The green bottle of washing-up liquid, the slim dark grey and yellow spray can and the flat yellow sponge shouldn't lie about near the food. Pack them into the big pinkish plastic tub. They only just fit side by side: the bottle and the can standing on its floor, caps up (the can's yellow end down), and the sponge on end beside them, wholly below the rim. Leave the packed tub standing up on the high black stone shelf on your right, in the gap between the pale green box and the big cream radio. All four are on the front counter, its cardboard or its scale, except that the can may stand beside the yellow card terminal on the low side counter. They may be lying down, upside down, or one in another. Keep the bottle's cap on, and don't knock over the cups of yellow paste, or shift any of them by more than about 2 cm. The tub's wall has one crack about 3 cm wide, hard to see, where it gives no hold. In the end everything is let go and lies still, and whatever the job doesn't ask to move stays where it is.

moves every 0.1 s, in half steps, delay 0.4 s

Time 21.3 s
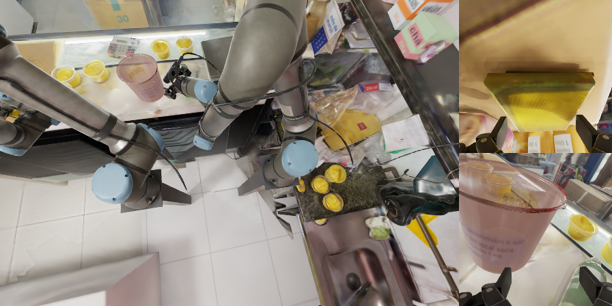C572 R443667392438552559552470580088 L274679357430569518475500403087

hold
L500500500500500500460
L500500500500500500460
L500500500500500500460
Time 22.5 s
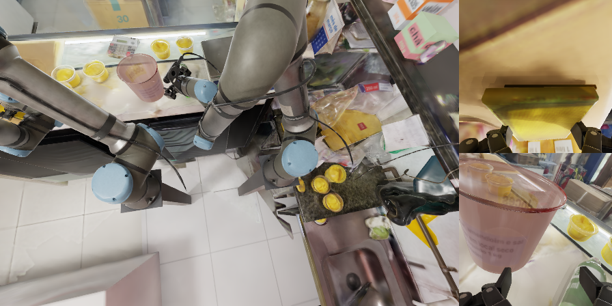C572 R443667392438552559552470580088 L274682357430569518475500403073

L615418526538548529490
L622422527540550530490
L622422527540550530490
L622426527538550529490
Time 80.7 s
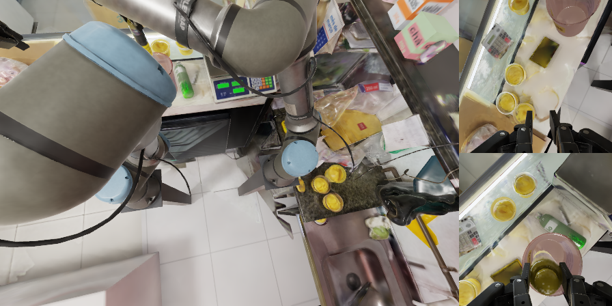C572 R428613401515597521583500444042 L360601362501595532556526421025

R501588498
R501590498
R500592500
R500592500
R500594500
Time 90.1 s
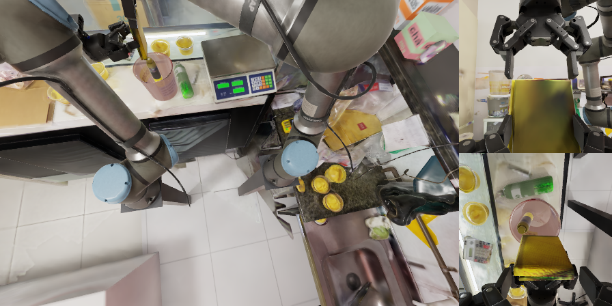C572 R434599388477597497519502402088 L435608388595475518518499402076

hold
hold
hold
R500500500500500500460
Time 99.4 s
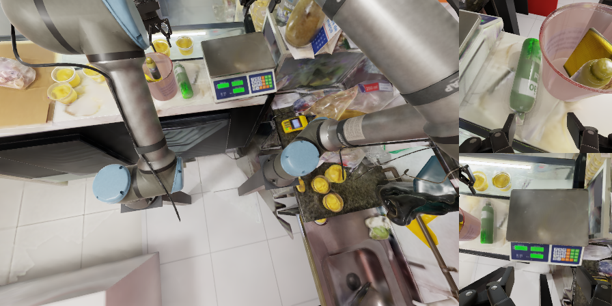C572 R531589393488595529594501535081 L438659424526585454412500452069

R503496500 L514506495
hold
hold
hold
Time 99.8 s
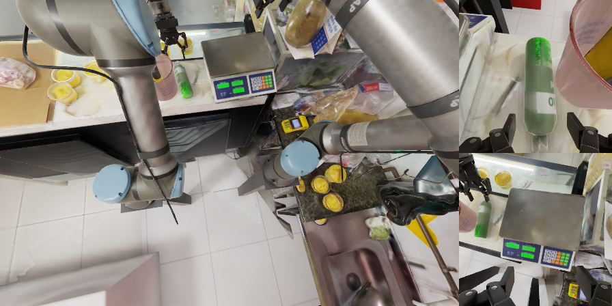C572 R538589393486594531590500543081 L451667420517587454406500466069

hold
hold
hold
L496528499497498500500
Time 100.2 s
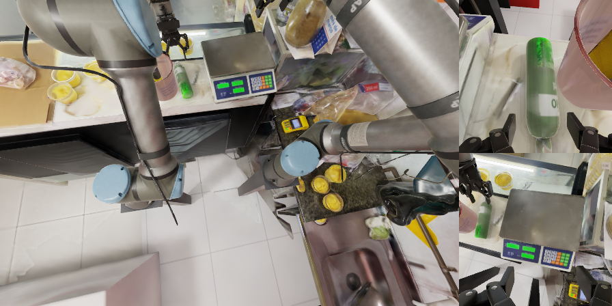C572 R538589393486594531590500543081 L451667419516587454406500467069

L491556496
L492572497
L494564498
L497548500
L498538499
L498522499
L498512499
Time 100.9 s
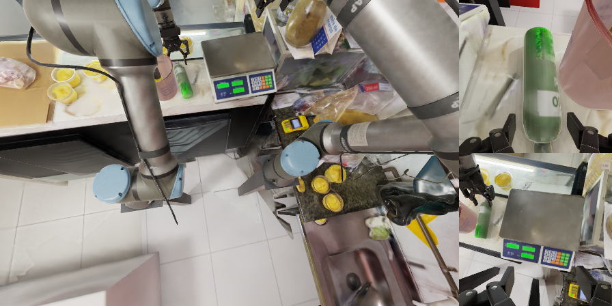C572 R538589393485594531590500543081 L451676419517587453406500466069

L498504499
L498504499
hold
hold
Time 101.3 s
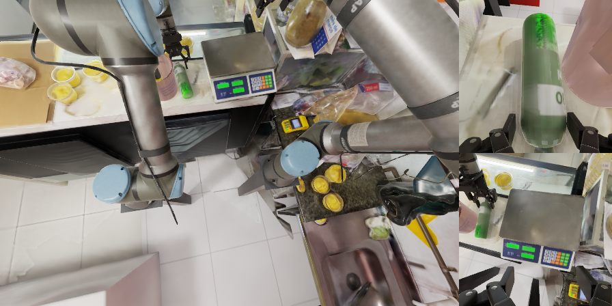C572 R538589393486594531590500543081 L451681419517587453406500466069

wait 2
L500500500500500500460
L500500500500500500460
L500500500500500500460
L500500500500500500460
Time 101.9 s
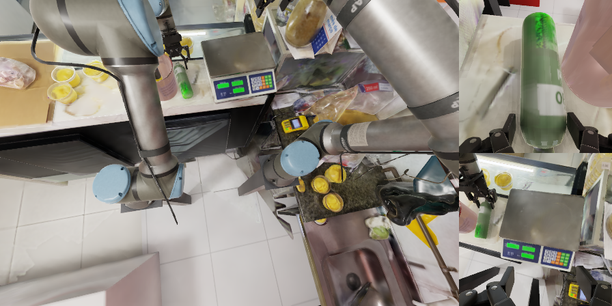C572 R538589393486594531590500543081 L450682419517587453406500466069

L500500500500500500460
L500500500500500500460
L500468500
L499434502502498501490
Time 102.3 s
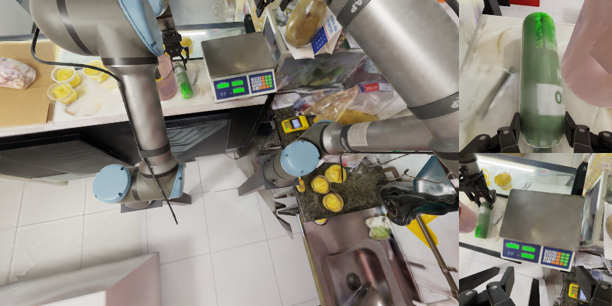C572 R538589393486594531590500543081 L450682419517587453406500466056

L495392514507494510490
L488374526512488517490
L485362536516484525490
L484360538520480527490
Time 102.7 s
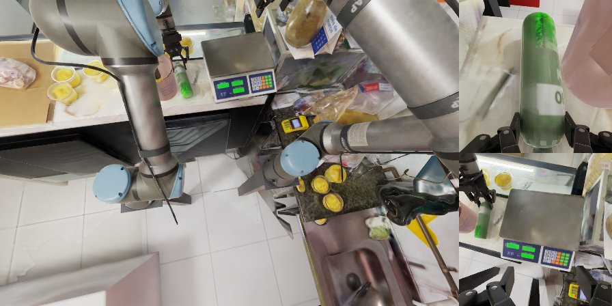C572 R538589393486594531590500543081 L450679419517587453406500466056

L483360540520480530490
L481360538521480528490
L483360540520480527490
L483360540520480527490
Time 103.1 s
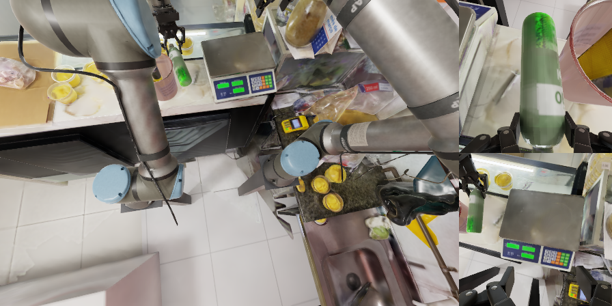C572 R538589393486594531590500543081 L448657424510591460409492458056

L483360540518480529490
L483360540520480530490
L483362532522478534490
L481362526525474536490
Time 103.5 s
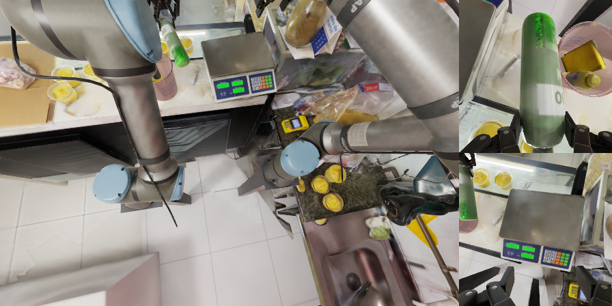C572 R538589393486594531590500543081 L444632431497596473418482445056

L483378500529470544490
L483394480534466551490
L490432447536464555490
L491454428539462554490
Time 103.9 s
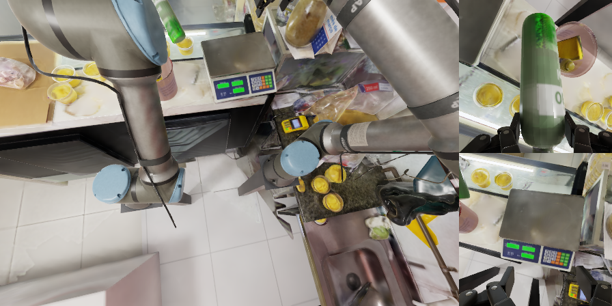C572 R538589393486594531590500543081 L441607438480597484431475432056

L496492402538462553490
L500510390538462553490
L501534378536464552490
L503542375534466551490
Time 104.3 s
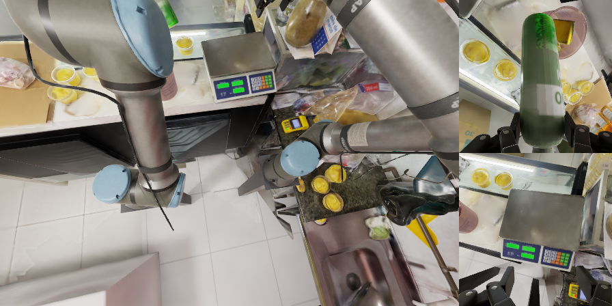C572 R538589393486594531590500543081 L437590433452587496457473414056

L503542390530472543490
L504536408525476536490
L502524437518484523490
L503516452512488517490
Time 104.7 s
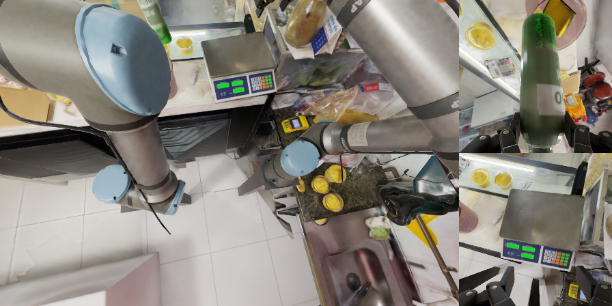C572 R538589393486594531590500543081 L437594413425566499487485402056

L502504477507494508490
L501500488
hold
hold
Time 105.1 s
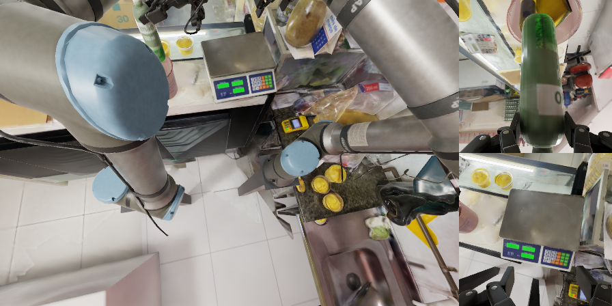C572 R538589393486594531590500543081 L437601397413549496503498400056

hold
hold
hold
L504526501
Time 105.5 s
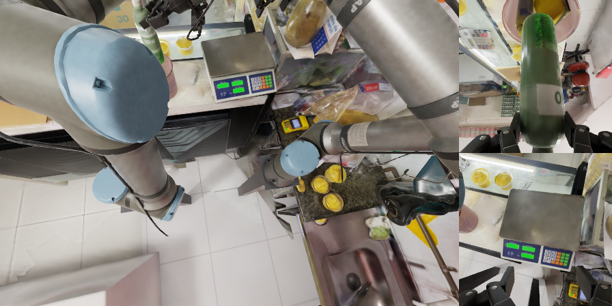C572 R538589393486594531590500543081 L437601395412547495506500400056

L508554503500500497490
L506578502
L502582501
L500584500
L500586500
L500586500
L500586500
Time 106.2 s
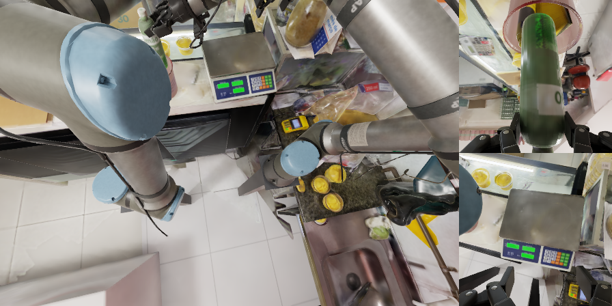C572 R538589393486594531590500543081 L438611395412548495505500400056

L500576500
L500568500
L500560500
L500556500
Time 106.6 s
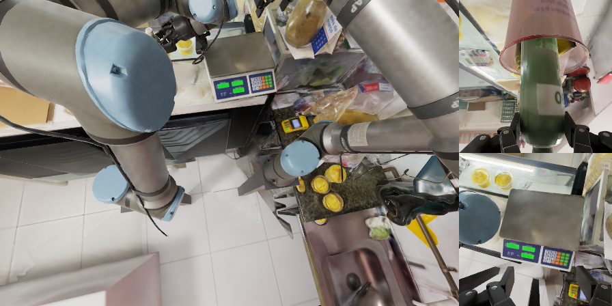C572 R538589393486594531590500543081 L438626395412548495505500400056

L498546499
L498536499
L498528499
L500524500
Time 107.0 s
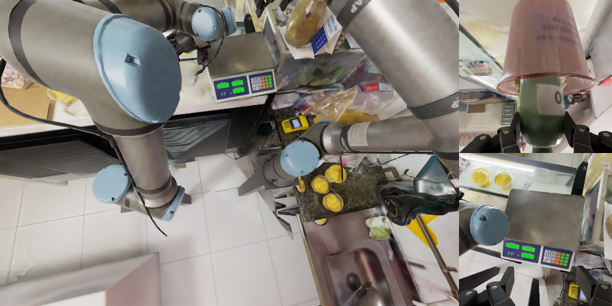C572 R538589393486594531590500543081 L438638395412548495505500400056

L500516500
L500508500
L500506497
L500506497
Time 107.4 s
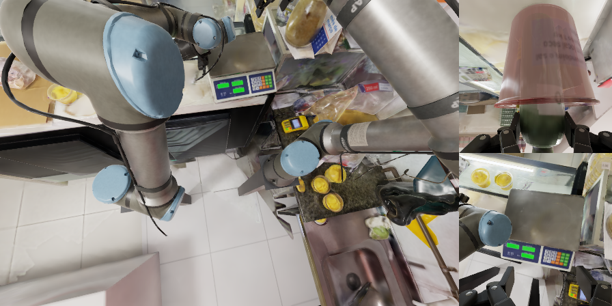C572 R538589393486594531590500543081 L438644395412548495505500400056

L500506497
L500506497
L500506497
L500506497
L500498497
L498490496
L498490496
L497494500
L499498502
hold
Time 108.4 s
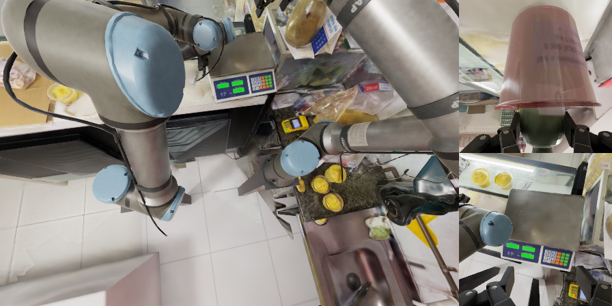C572 R538589393486594531590500543081 L438645395412548496505500400056

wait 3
L500500497
L500502497
L500502497
L500504497
L500506497
L501504498
L500504500
L500506500
L500506500
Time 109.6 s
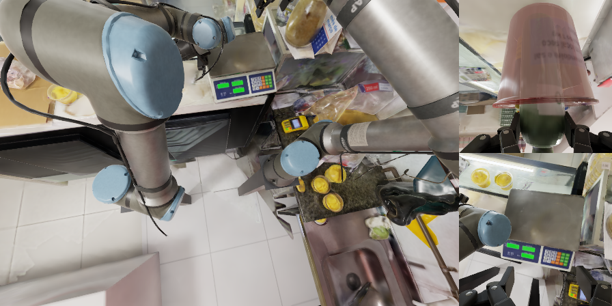C572 R538589393486594531590500543081 L438644395412548495505500400056

L500506500
L500506500
L500508500
L500500500
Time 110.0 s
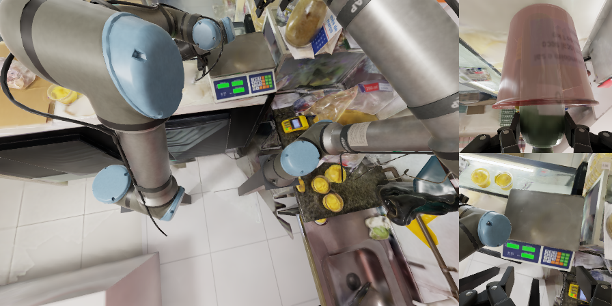C572 R538589393486594531590500543081 L438644395412548495506500400056

hold
hold
hold
hold
